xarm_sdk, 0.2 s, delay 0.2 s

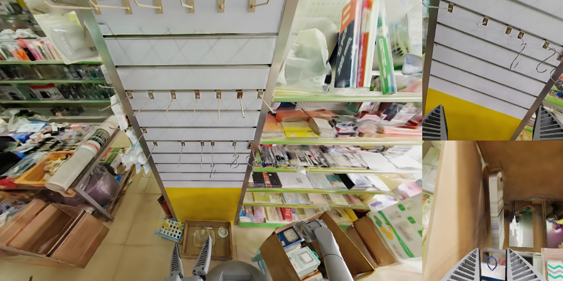R 538 -387 816, 26 -28 -92, -92 -35 -16, 32. L 354 256 1258, 93 0 -36, 12 -94 31, 119. Camera 196 177 1901, 75 3 -66, 2 -100 -1
right.set_servo_cartesian([537.6, -387.4, 816.4, -170.5, -20.3, -72.3])
right.set_gripper_position(229)
left.set_servo_cartesian([354.2, 255.7, 1258.0, 139.1, -61.4, 44.6])
left.set_gripper_position(841)

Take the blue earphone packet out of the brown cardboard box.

right.set_servo_cartesian([539.2, -387.9, 818.3, -170.4, -20.3, -72.4])
right.set_gripper_position(133)
left.set_gripper_position(845)
